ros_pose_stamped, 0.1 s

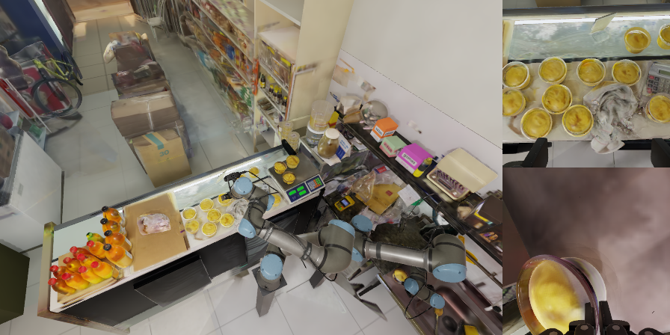R -361 -570 -246, 44 -24 -87, -76 41 -50, 7. L 373 364 425, 48 1 -88, 1 -100 -1, 88. Camera -321 567 1529, 58 -26 -77, -41 -91 0
right_pose: {position: {x: -0.3615, y: -0.5705, z: -0.2463}, orientation: {x: -0.494, y: 0.830, z: -0.222, w: 0.134}}
right_gripper: {position: 0.0073}
left_pose: {position: {x: 0.3731, y: 0.3638, z: 0.4245}, orientation: {x: -0.969, y: -0.003, z: -0.247, w: 0.005}}
left_gripper: {position: 0.0876}

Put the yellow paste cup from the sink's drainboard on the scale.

right_pose: {position: {x: -0.3614, y: -0.5706, z: -0.2344}, orientation: {x: -0.495, y: 0.830, z: -0.222, w: 0.132}}
right_gripper: {position: 0.0064}
